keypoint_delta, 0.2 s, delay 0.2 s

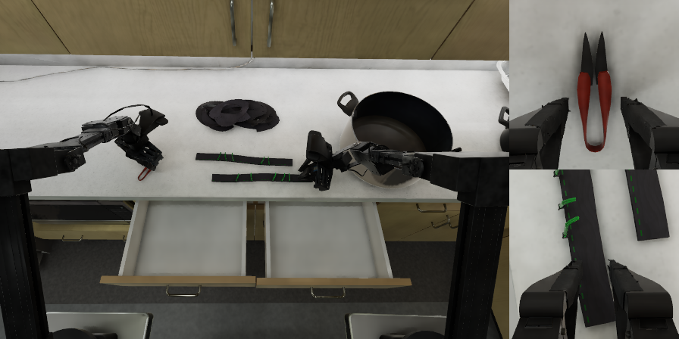R 158 733 372, -57 81 14, 19 -3 98, 20. L -344 746 407, 0 100 0, 88 0 -47, 39. Camera 766, 1 89 46, 100 -1 0

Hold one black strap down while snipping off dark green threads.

R526522483465461545463464505 L499511499496499500504499496
